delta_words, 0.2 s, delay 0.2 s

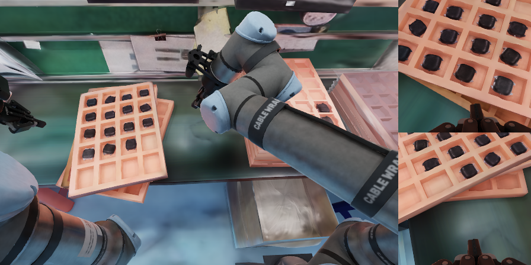R -5 492 431, -43 90 11, 24 0 97, 2. L -517 528 372, 37 89 25, 55 0 -83, 2. Camera 768, 1 84 54, 100 -2 0

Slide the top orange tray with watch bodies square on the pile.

R left 109 down 103 away 69 ccw 24 close 2 L left 23 down 90 away 43 cw 18 close 2
